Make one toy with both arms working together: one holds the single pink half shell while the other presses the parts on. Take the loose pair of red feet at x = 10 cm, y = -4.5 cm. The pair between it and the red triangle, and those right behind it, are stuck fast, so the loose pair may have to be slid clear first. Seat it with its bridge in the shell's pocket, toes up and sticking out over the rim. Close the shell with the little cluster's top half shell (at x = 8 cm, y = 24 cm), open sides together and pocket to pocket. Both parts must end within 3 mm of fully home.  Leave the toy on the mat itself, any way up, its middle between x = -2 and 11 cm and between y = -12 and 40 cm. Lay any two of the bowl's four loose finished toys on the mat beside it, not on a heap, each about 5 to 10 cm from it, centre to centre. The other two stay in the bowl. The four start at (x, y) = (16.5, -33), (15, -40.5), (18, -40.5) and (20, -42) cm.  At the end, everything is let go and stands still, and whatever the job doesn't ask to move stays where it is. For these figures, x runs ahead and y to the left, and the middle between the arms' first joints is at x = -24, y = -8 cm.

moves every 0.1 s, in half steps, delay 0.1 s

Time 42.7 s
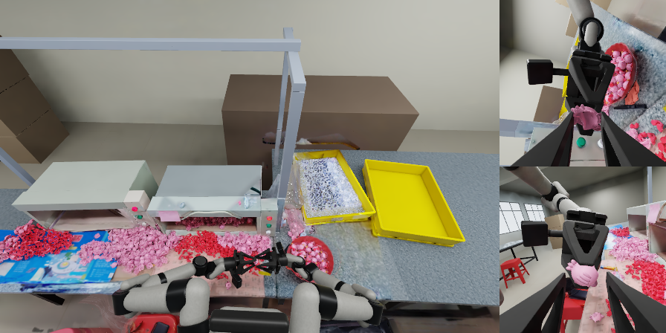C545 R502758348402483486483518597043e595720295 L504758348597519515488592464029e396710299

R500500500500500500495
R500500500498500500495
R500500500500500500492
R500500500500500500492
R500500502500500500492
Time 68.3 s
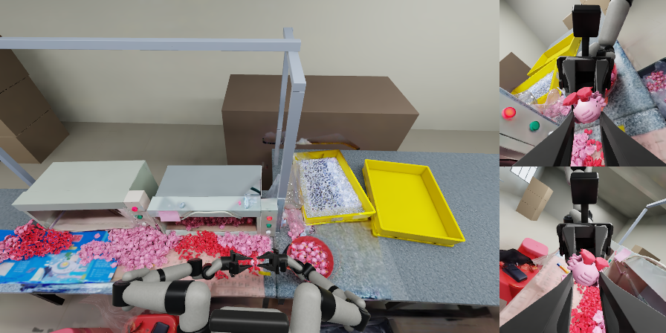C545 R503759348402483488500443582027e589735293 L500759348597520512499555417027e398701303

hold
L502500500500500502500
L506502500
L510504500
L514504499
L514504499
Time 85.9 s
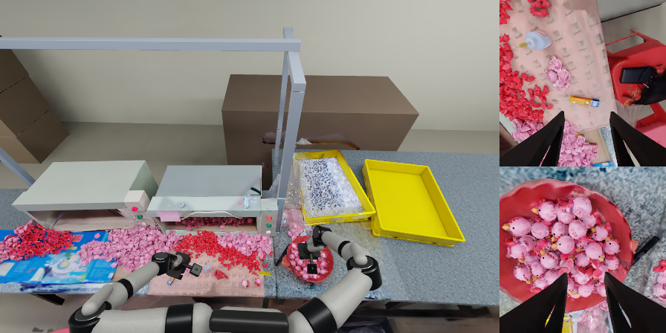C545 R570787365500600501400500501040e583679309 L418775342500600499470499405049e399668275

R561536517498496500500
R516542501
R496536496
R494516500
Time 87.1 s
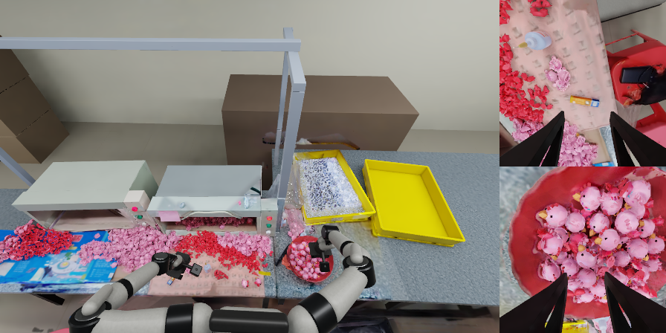C545 R582793368500600500400500498040e583685313 L418775342500600499470499405049e399668275

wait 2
R498506502500500500495
R498512502500502500495
R498526502
R498538500
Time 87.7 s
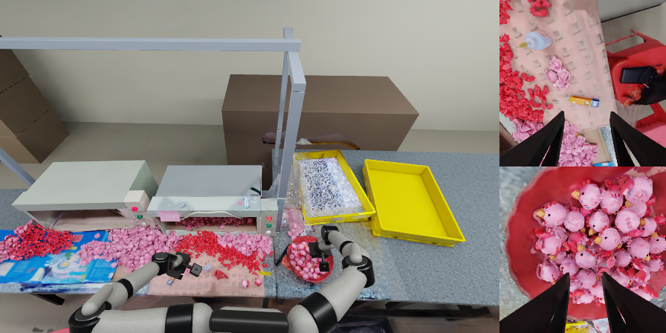C545 R582795369500600500400500499035e582686313 L418775342500600499470499405049e399668275

R498538498
R496532496
R498522500
R500518502
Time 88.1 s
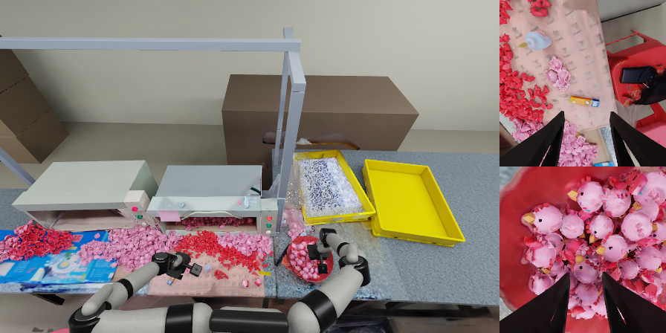C545 R581801369500600500400500499035e581691315 L418775342500600499470499405049e399668275

R500514500
R498512498
R496506498
R496502500
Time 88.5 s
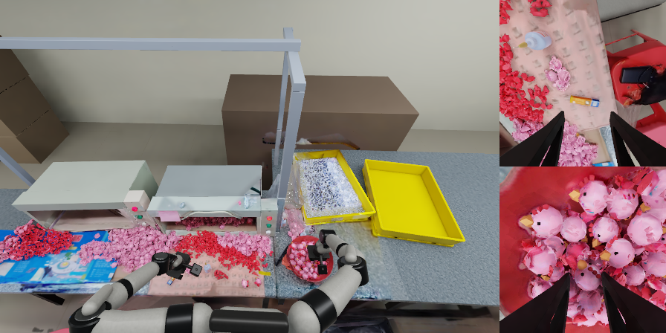C545 R582804369500600500400500499034e581692316 L418775342500600499470499405049e399668275

hold
hold
R496502500
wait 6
R500500498500500500495
R500500500500502500495
R502500500500502500492
R502498500500502500492
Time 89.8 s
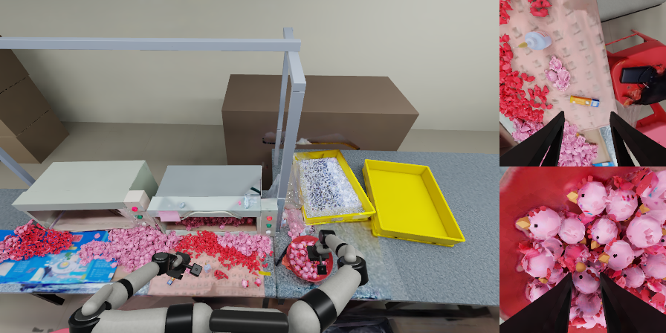C545 R581804369500600500400500499029e581693316 L418775342500600499470499405049e399668275

R502498500500500500492
R504498500500500500492
R504498500500500500495
R502498500500500500506
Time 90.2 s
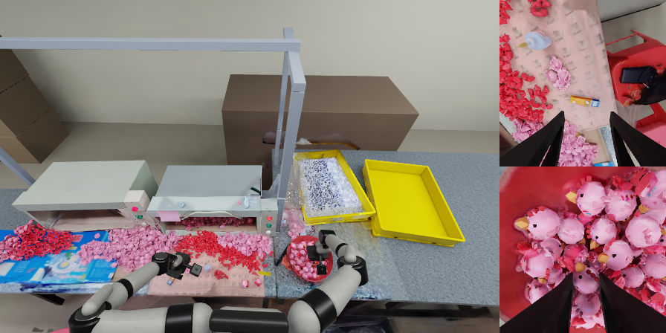C545 R581804369500600500400500499027e581693316 L418775342500600499470499405049e399668275

R502488500
R502478500
R504452498
R504432500
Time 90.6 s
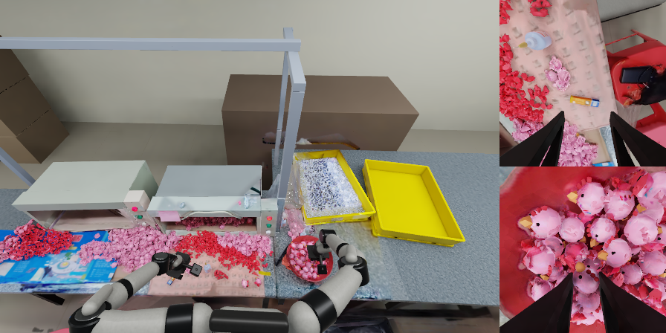C545 R581802369499600500400499500027e582691315 L418775342500600499470499405049e399668275

R470434493500504496500
R431446487500510496500
R381474478498514500500
R369492478500516500500
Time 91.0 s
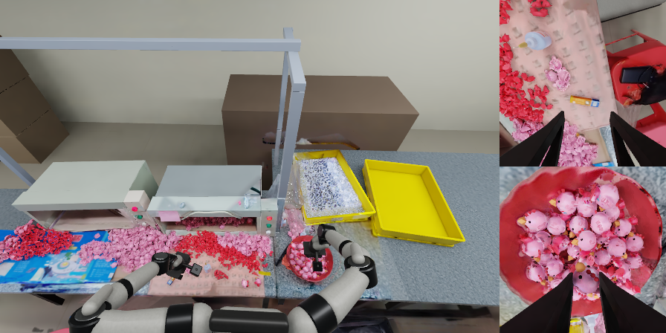C545 R571791367500600500400500505027e583683312 L418775342500600499470499405049e399668275

R363500473500518498500
R361500473500518498500
R355498475498516500500
R357500475498516500500
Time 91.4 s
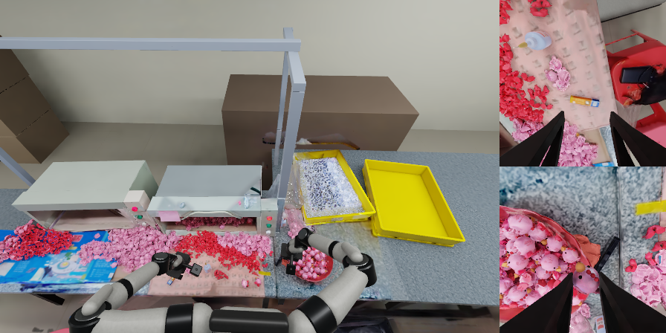C545 R543790363500600500402500519027e581681313 L418775342500600499470499405049e399668275

R357502473500516500500
R352504471498516500500
R350504469498516502500
R348502471498516502500
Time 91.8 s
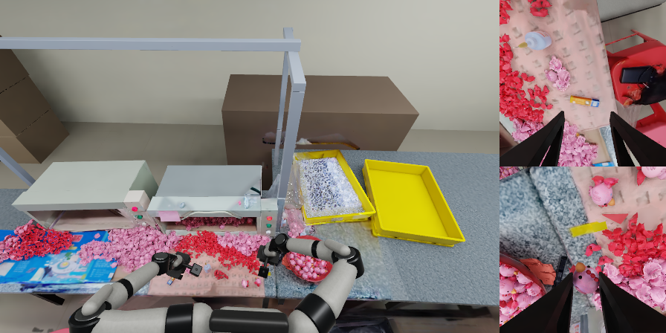C545 R515790360501600501405500532027e574685320 L418775342500600499470499405049e399668275

R348504467498516502500
R346504467498516502500
R374532468496510502500
R405560473496506500500
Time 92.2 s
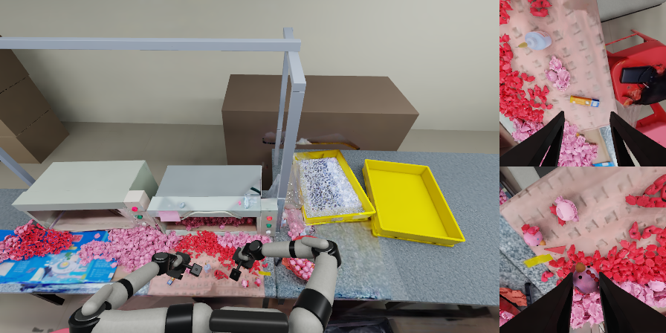C545 R486791356499600501410499544027e561694329 L418775342500600499470499405049e399668275

R461584486498506498500
R489588488
R502562492
R502536496
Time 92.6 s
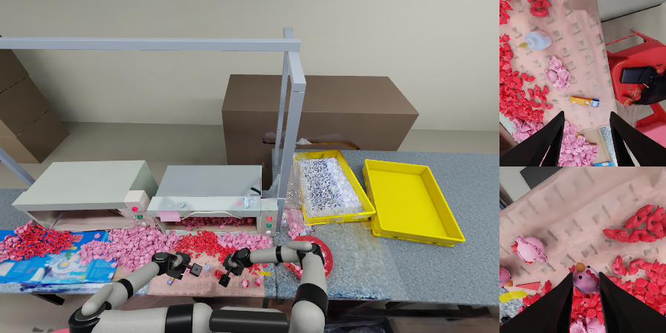C545 R478805353500600499412500547027e552706332 L418775342500600499470499405049e399668275

R496514498
R498510500
R500508498
R500506498
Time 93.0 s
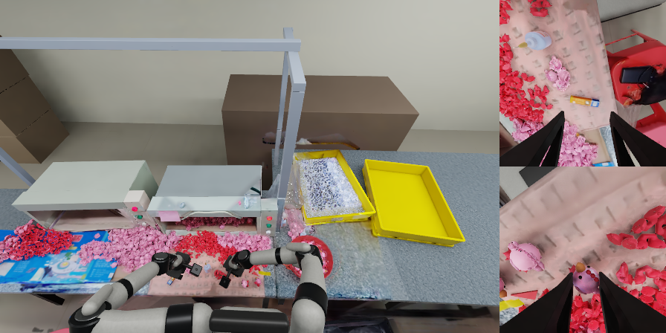C545 R478807353500600499412500547027e551708332 L418775342500600499470499405049e399668275

R502506498
R502506500
R502506500
R502504498
hold
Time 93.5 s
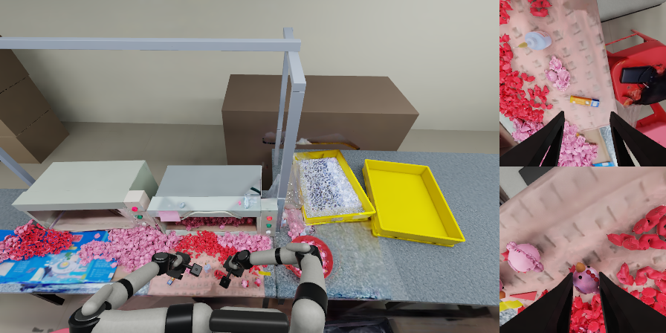C545 R478808353500600500412500547027e551708332 L418775342500600499470499405049e399668275

hold
hold
R500500500500500500528
R500500500500500500528
R500500500500500500518
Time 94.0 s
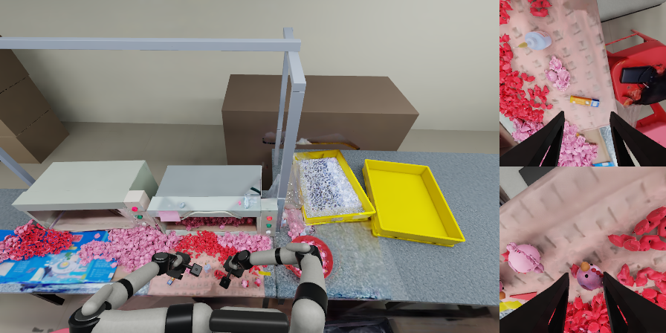C545 R478808353500600500412500547044e551708332 L418775342500600499470499405049e399668275

hold
R500484500
R500468500
R500428502
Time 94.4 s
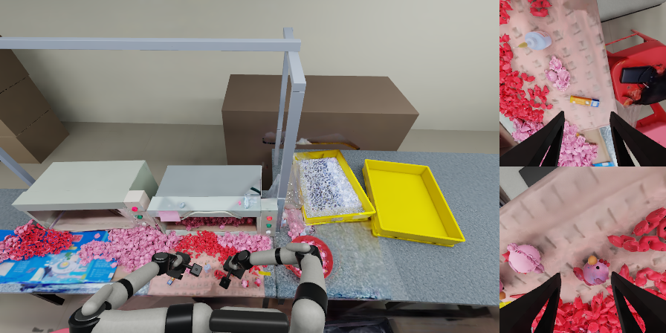C545 R477807352499600500411499546054e551707332 L418775342500600499470499405049e399668275

R504396508
R503386516
R507398514
R508432506
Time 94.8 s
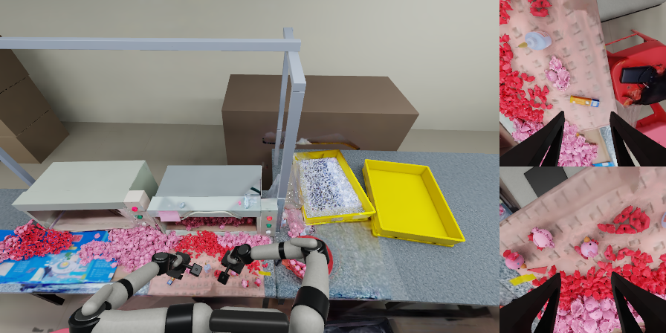C545 R477789353499600500411499545054e555697331 L418775342500600499470499405049e399668275

R504452504
R504476504
R502488502
R502492502
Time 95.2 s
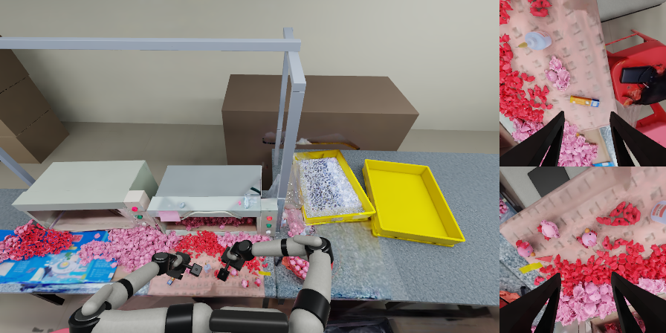C545 R478782353499600500411499546054e557692331 L418775342500600499470499405049e399668275

R502494502
R502494502
R500494500
R500494502
R500496500
hold
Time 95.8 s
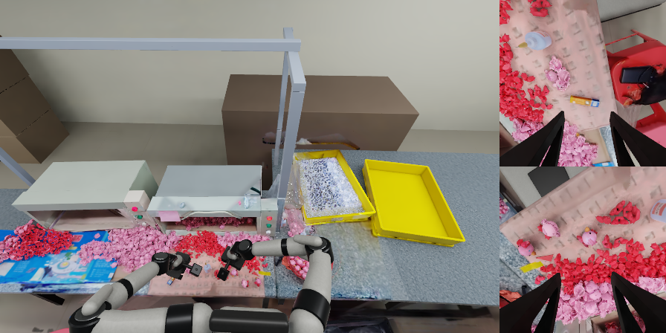C545 R478782353499600500411499546054e557692331 L418775342500600499470499405049e399668275

hold
hold
hold
hold
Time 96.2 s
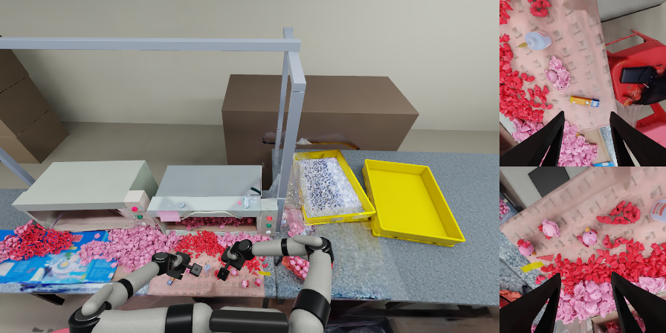C545 R478782353499600500411499546054e557692331 L418775342500600499470499405049e399668275

hold
hold
hold
hold
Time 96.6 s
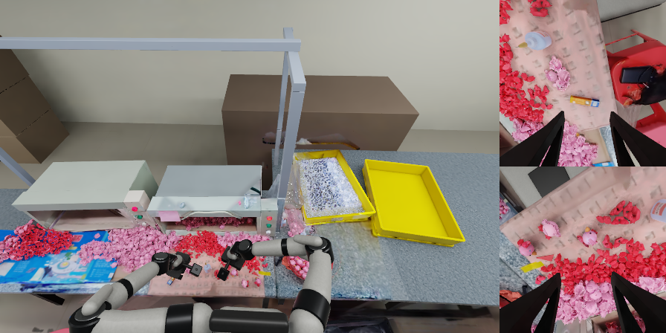C545 R478782353499600500411500546054e557692331 L418775342500600499470499405049e399668275

hold
hold
hold
hold
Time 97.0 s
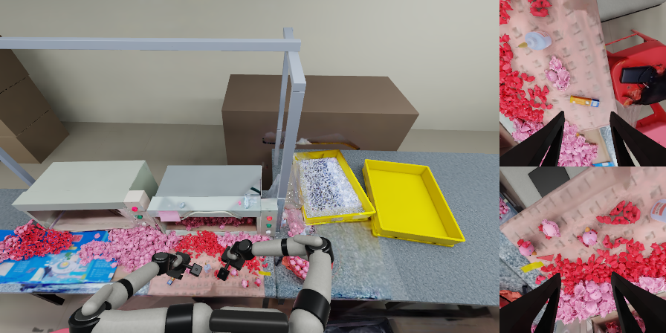C545 R478782353499600500411500546054e557692331 L418775342500600499470499405049e399668275

done
